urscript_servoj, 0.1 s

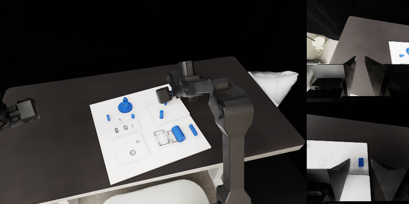R joints -3 122 77 0 -10 -10, 545 -248 37, 71 13 -70, 19 -98 0, 52. L joints 10 82 74 -45 -1 -2, 370 318 201, 58 12 -81, 21 -98 1, 22. Camera -122 -4 708, 67 -16 -72, -23 -97 0
servoj([-0.0461, 2.1283, 1.3434, 0.0011, -0.1674, -0.1682]) # right
rq_move(101) # right
servoj([0.1761, 1.4357, 1.2853, -0.7907, -0.0155, -0.0369]) # left
rq_move(191) # left

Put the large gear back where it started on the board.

servoj([-0.0461, 2.1034, 1.3625, -0.0427, -0.1674, -0.1682]) # right
rq_move(114) # right
rq_move(190) # left
